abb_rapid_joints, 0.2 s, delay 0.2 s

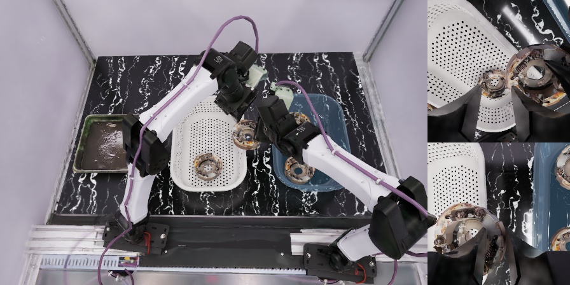R joints 43 87 67 -25 18 35, 320 -47 178, 70 24 -67, 11 -97 -23, 25. L joints -37 120 126 -76 3 0, 347 40 208, 24 -25 -94, -60 -80 5, 41. Camera -161 -2 973, 47 10 -88, 13 -99 -4
T_ROB_R: MoveAbsJ [43.0,87.3,67.3,-24.8,17.9,35.4], vmax, fine, tool0;
T_ROB_R: g_MoveTo 25.2;
T_ROB_L: MoveAbsJ [-36.5,119.7,125.5,-76.1,3.1,-0.2], vmax, fine, tool0;
T_ROB_L: g_MoveTo 40.6;

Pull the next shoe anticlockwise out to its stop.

T_ROB_R: MoveAbsJ [45.4,88.3,71.0,-21.8,25.4,43.7], vmax, fine, tool0;
T_ROB_R: g_MoveTo 0.0;
T_ROB_L: MoveAbsJ [-34.6,121.9,133.9,-82.9,1.6,-6.4], vmax, fine, tool0;
T_ROB_L: g_MoveTo 41.1;
